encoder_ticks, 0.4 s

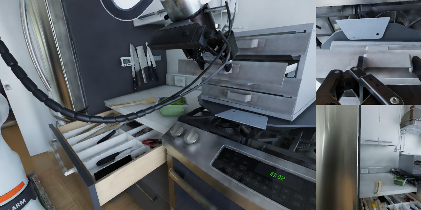R joints -15 -21 -19 -137 21 151 -41, 493 -295 275, 59 -9 -80, 15 99 0, 75. Camera 60 -500 339, 66 67 -33, 69 -72 -7
1881,1808,1834,490,2282,3762,1584,75

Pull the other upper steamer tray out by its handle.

1859,1756,1843,447,2259,3752,1594,60
